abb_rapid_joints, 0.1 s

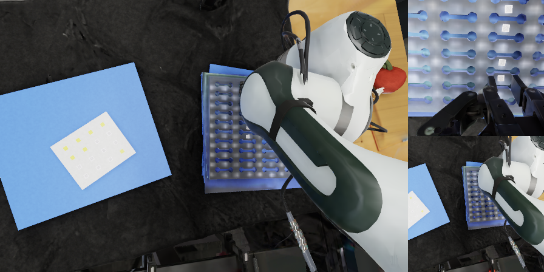R joints -5 30 1 -111 0 139 -10, 610 -47 71, -1 1 -100, -12 99 1, 21. Camera 448 238 720, 10 -25 -96, 5 -96 26
MoveAbsJ [-5.5,29.8,0.9,-110.9,0.3,139.3,-10.3], vmax, fine, tool0;
g_MoveTo 20.8;

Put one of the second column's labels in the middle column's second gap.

MoveAbsJ [-5.1,29.6,0.8,-111.7,-0.6,140.8,-8.9], vmax, fine, tool0;
g_MoveTo 20.9;
